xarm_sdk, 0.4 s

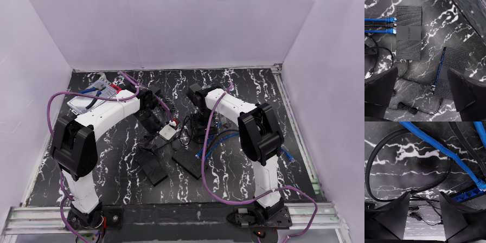R 338 -72 35, -2 -1 -100, -100 -9 2, 52. L 233 44 119, -47 -57 -68, -77 64 0, 86. Camera -117 -14 843, 53 -1 -84, -2 -100 0
right.set_servo_cartesian([338.2, -72.5, 35.5, 178.7, -0.4, -84.9])
right.set_gripper_position(510)
left.set_servo_cartesian([233.1, 43.5, 118.7, 179.7, -47.4, -129.2])
left.set_gripper_position(848)

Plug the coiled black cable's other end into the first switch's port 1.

right.set_servo_cartesian([338.2, -66.6, 24.8, 179.0, 0.0, -84.9])
right.set_gripper_position(553)
